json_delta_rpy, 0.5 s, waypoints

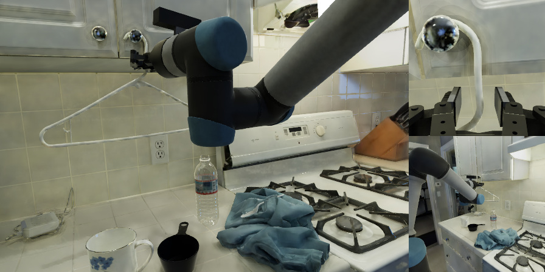R 703 168 433, 100 4 0, 4 -99 -12, 33. Camera 104 401 359, 83 -54 -16, -55 -84 -4

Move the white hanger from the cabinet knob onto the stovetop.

{"arm": {"position": {"x": -3.5, "y": -1.3, "z": 1.2}, "rotation": {"roll": -0.3, "pitch": 3.6, "yaw": 0.0}, "grip": 0.01}}
